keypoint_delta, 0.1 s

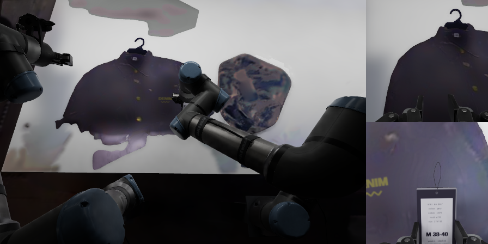R 17 893 423, -1 100 8, 99 2 -12, 47. L -429 625 465, 5 91 42, 100 -2 -7, 34. Camera 978, 0 94 35, 100 0 0

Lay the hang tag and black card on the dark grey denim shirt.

R430501577504498494484498523 L487534588497504489507503493
